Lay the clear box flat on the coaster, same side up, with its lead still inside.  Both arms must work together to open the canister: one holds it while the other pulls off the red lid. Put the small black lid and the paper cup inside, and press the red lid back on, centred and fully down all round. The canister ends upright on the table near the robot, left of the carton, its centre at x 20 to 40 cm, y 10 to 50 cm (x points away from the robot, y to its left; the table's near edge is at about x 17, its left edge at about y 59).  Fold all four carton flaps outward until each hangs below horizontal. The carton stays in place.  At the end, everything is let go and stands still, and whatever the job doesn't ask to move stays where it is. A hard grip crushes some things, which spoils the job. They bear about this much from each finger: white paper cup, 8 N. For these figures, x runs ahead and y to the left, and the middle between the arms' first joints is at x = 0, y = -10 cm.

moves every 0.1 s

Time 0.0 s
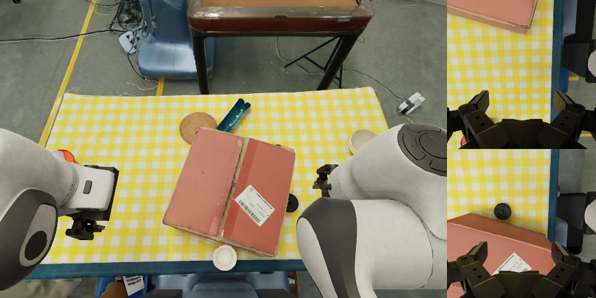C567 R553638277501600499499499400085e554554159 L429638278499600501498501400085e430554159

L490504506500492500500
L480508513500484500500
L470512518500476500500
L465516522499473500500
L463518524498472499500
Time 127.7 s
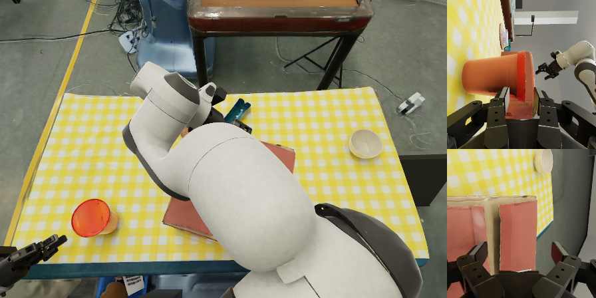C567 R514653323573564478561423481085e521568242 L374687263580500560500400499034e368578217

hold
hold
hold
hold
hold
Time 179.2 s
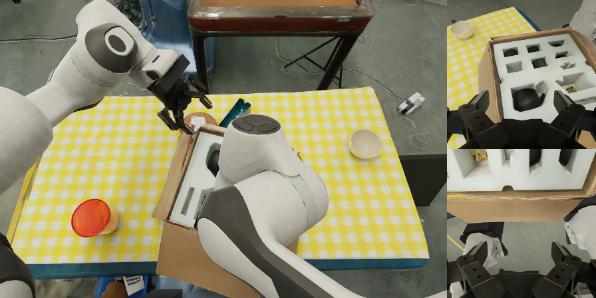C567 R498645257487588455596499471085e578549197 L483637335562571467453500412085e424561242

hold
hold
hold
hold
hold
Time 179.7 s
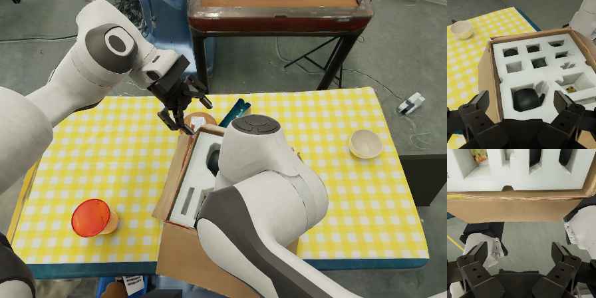C567 R499645257487588455596499471085e578549197 L483637335562571467453500412085e424561242

hold
hold
hold
hold
hold
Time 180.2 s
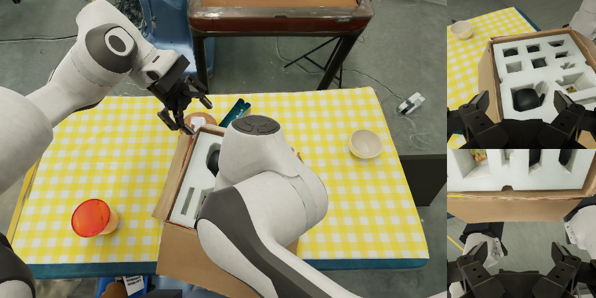C567 R499645256487588455596499471085e578549197 L483637335562571467453500412085e424561242

hold
hold
hold
hold
hold
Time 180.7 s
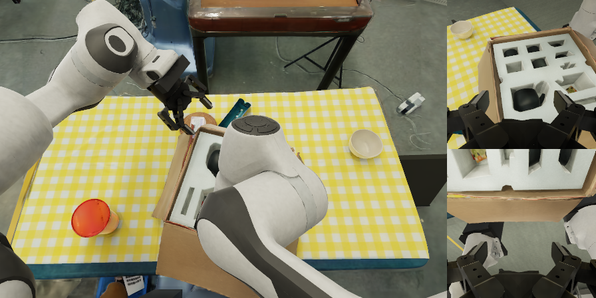C567 R499645256487588455596499471085e578549197 L483637335562571467453500412085e424561242

done
